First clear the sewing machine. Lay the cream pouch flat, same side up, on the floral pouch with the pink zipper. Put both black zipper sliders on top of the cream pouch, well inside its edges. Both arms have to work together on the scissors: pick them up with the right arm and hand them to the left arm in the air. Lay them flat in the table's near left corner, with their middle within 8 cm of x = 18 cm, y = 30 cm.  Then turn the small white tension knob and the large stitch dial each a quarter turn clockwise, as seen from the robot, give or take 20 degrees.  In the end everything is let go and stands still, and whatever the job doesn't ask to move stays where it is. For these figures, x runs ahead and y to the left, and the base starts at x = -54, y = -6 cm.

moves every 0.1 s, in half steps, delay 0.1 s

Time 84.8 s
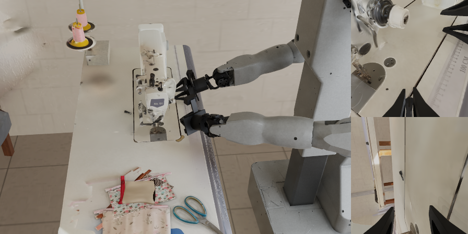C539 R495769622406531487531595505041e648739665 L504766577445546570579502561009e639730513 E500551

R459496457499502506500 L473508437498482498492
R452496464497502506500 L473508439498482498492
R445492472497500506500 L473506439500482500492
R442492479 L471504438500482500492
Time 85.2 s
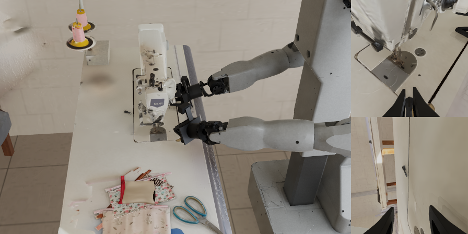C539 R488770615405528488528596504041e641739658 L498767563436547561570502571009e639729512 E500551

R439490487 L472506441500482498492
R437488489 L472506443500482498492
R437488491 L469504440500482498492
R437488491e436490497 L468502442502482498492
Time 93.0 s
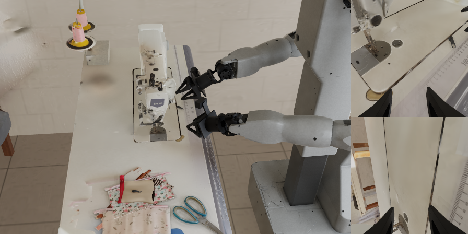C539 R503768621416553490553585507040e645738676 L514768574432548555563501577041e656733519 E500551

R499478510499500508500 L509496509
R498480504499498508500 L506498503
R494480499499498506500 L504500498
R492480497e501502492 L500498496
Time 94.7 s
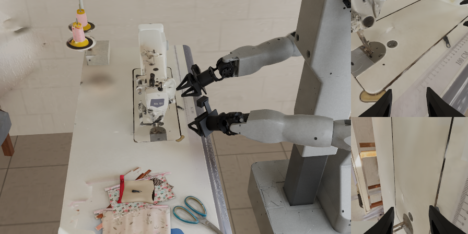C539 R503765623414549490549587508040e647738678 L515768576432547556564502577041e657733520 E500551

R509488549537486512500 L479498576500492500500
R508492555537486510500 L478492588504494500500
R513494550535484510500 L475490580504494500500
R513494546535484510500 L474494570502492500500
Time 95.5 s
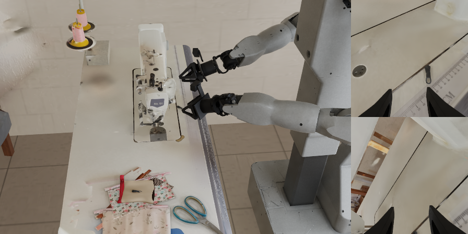C539 R505758639407537493526577558040e647731702 L508769602426547548556502583041e651738539 E500551

R513492550535486510500 L474504570
R513492548535486510500 L471512557502496500500
R511500531522492504500 L478510534
R507500527518494504500 L480514520
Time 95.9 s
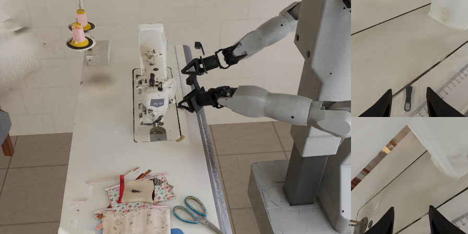C539 R507756648406532492515563576040e646725714 L505771614425548546553501585041e647739549 E500551

R507496523520492504500 L480522514
R509498523520492504500 L481526510
R505500525516494504500 L485518510
R506500521514494504500 L489508511
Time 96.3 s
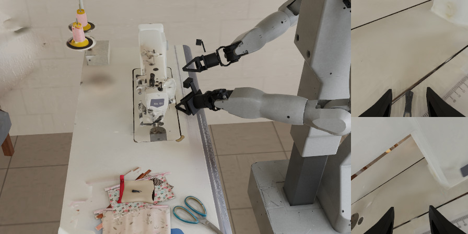C539 R508755651405530491509554584040e646721720 L502776615425548546553501585041e644738552 E500551

R506500517514494504500e506488517 L493506509
R506500517514496504500e506490515 L493504507
R508502517512496501500 L495506506
R506500515512496501500 L495508506
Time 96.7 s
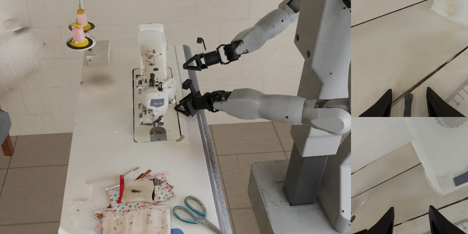C539 R508754654404527491504546589040e646719723 L501778616424547546553501585041e643738553 E500551

R506500519512496503500 L497510506
R505500513506498503500 L500510504
R506504505 L500510504
R504504500 L502510504
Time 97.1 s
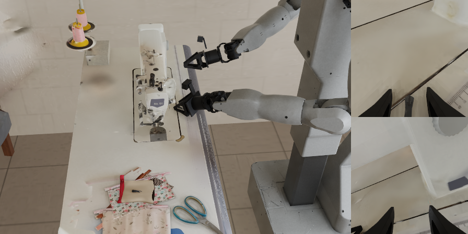C539 R509753657404526490502541591040e646717726 L500778616424546546553502585041e643738553 E500551

L502508504
L502510504
L502510504
L502508504
L502508502
L502506500
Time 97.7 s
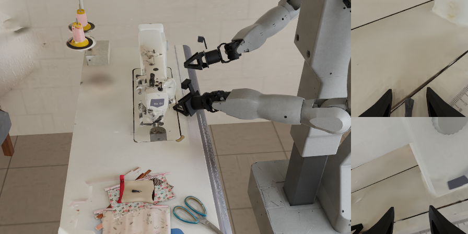C539 R509753657404526490502541591040e646717726 L500778617424546546552502585041e642738553 E500551

L502506500
L502504500498500498460
L502504500498500498460
L507506507502502498474
L509506509502502498492
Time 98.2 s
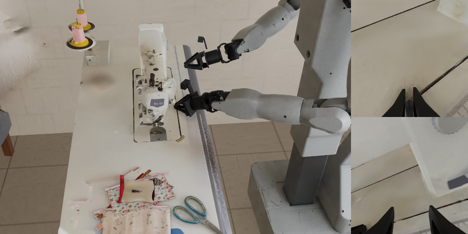C539 R509754657404526490502541591040e646717726 L499778615423546544551504586010e642738553 E500551

L507504509502502498492
L508506505500502498492
L508506505
L506504505
L506504505
L506504505
L514484500
L523464495
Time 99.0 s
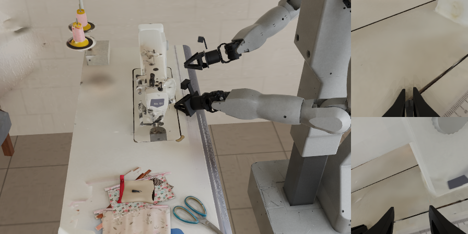C539 R509754657404526490502541591040e646717726 L499778616424547545552503585010e642738553 E500551

L522450486
L511438471499496506492
L497452475499496506492
L486470480501496506492
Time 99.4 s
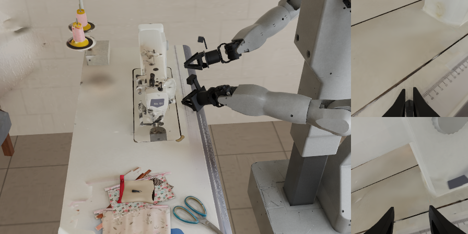C539 R509754657404526490502541591040e646717726 L507772617426549547554500584010e647739551 E500551

L483484486499498506492
L483484486499498506492
L484482484499496506492
L484482484499496506492
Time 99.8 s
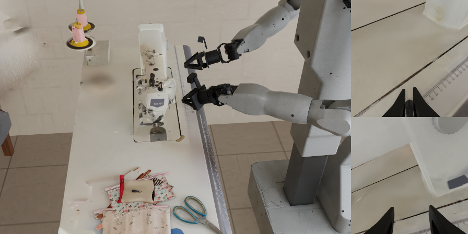C539 R509754657404526490502541591040e646717726 L507771617426549547554500584010e648739551 E500551

L487486488
L493492493
L494494497
L494494497
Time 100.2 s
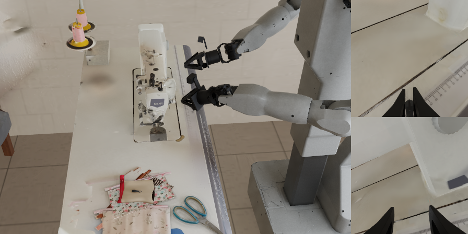C539 R509754657404526490502541591040e646717726 L506771615425548546553501585010e648739551 E500551

L496496498
hold
hold
hold
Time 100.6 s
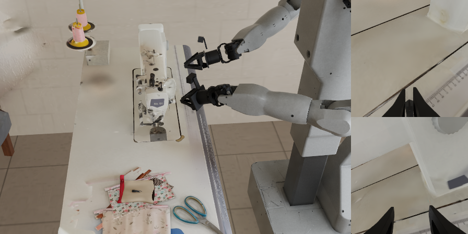C539 R509754657404526490502541591040e646717726 L505770615425548546552501585010e647739550 E500551

R500500500500500500529 L501500472500498500492
R500500500500500500529 L503498442500494500492
R500500500500500500516 L503502420500492500492
L509510422498492498492
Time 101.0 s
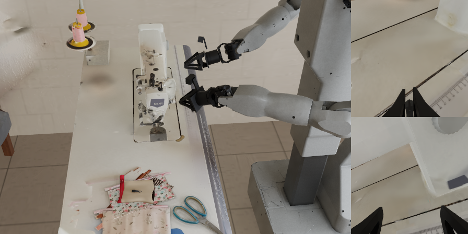C539 R509754657404526490502541591067e646717726 L504768610423546544551502586010e648739549 E500551

L512510431500494498492
L511508435500494498492
L510506431500494498492
L510506429500494498492
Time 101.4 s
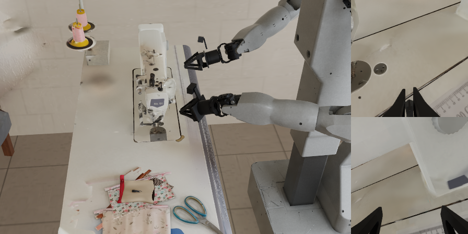C539 R509754657404526490502541591068e646717726 L504768592420547538545502589010e652738542 E500551

L510506431500494498492
L508506430500494498492
R497494508512498503500 L504506432500494498492
R494490515523496507500 L500504432500494498492
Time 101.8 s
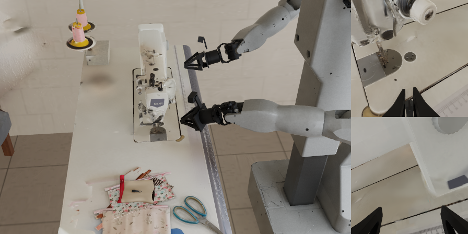C539 R509753657404526490501540592068e646716727 L504768577419547534540502592010e655738536 E500551

R490488521529498507500 L495504433502494498492
R487484525529498507500 L492504433502492500492
R486480521529496509500 L487506434500492500492
R487484523529498509500 L485508436500494498492
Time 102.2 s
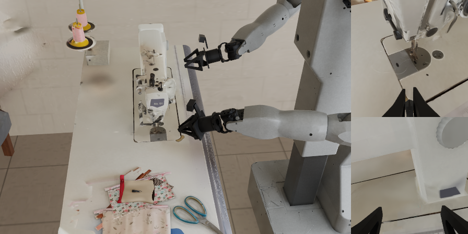C539 R509752660403523492497521598068e644714730 L502767563416546530535502594010e655737532 E500551

R487486523529498509500 L477506435500494498492
R487486523527498509500 L469500434500492498492
R487484525529498509500 L463496437500492500492
R487484525529498509500 L462498443500494500492
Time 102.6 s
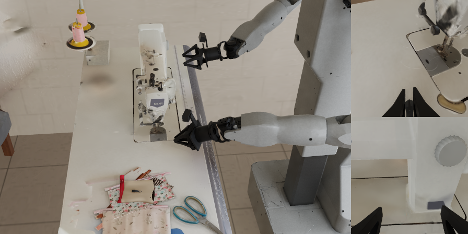C539 R508749663402518494494501600068e642711733 L497768550415547525529502596010e652736529 E500551

R487486523529498507500e495492508 L460502443500494498492
R487484523529498507500e497494506 L458500441500494500492
R489486523527498509500 L456496441502494500492
R492490519527498509500 L456498441502492500492
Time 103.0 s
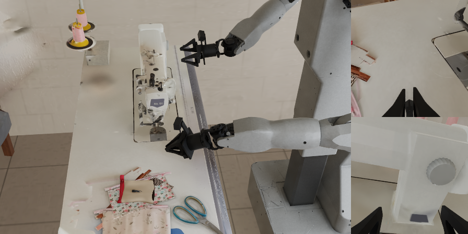C539 R505746667401512494492480598068e640709735 L490768538414547521525502597010e645735526 E500551

R491490525529498507500 L456498443500492500492
R487482525529498509500 L456498445500494500492
R483480524529498511500e497492508 L456498443500494500492
R483482524529498509500e500496504 L455498439500492500492
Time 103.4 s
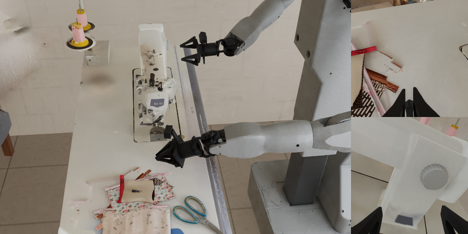C539 R505745670400508494491459591068e639706738 L481768526413547516520502598010e637733524 E500551

R488488521527498507500 L455496439502492500492
R490494517527498507500 L454496442502494500492
R482492520527498507500 L456496443500494500492
R471484523525498509500 L460496445500494500492
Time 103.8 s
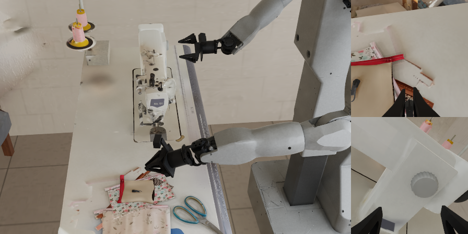C539 R503743673400504493492442581068e638704739 L472768514413547512514502599010e628730522 E500551

R474480517517500508500e492502499 L472496465
R472486513511500505500e495510491 L476508477502496498492
R471494505510500503500 L478518483e471492511
R478504500508500501500 L480522484
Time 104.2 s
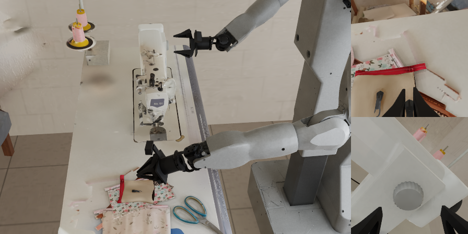C539 R497739677400499493495432573068e636704740 L467768505412547508511503599010e621727521 E500551

R482498502 L482512496
R478488502502500502500 L487512505
R478492502 L491514507502500500492
R480494502 L495520511
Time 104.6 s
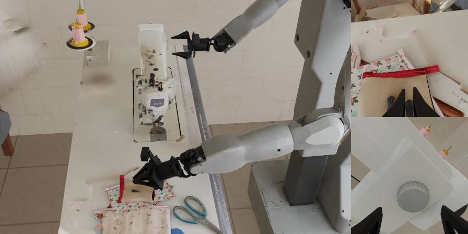C539 R495741677400500492494430571068e634705739 L464770502412547507509502600010e616726521 E500551

R482494500 L494520513
R482496498 L493518511
R482496498 L493518509
R486496498 L495512509
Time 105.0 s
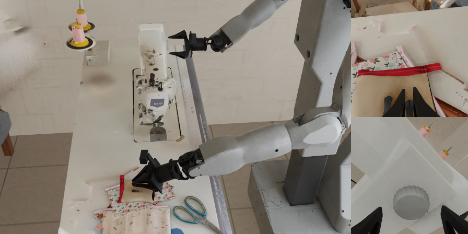C539 R492740677400500492494430571068e632706738 L463773502412547507509502600010e615725522 E500551

R492496499 L499508512
R496498500 L499504512
L499504510
L499504510
R496498500 L499504510
L501504510
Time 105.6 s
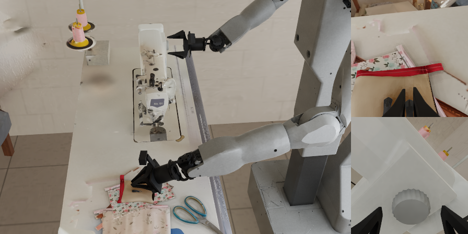C539 R490740677400500492495430571068e631706737 L462774502412547507509502600010e614725523 E500551

L499502506
hold
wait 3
L504484500500500500534
L506468499500500500534
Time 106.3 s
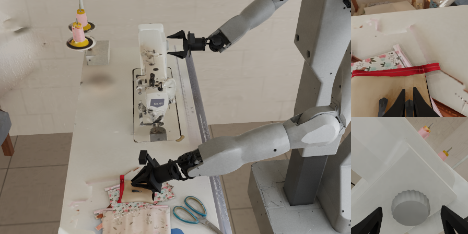C539 R490740677400500492495430571068e631706737 L462774503412548508509501600013e614725523 E500551

L520452498500500502526
L537448496500498502507
L551464508506494503500
L555480526511492505500
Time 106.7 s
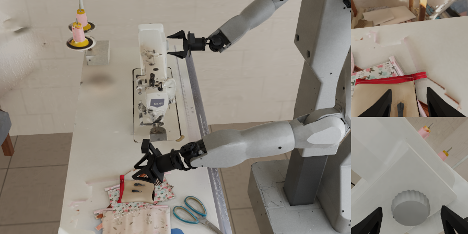C539 R490740677400500492495430571068e631706737 L465763506411545509510501600041e620728523 E500551

L553496550515494506500
L547504568517494506500
L544502573517494506500
L543496567517492508500
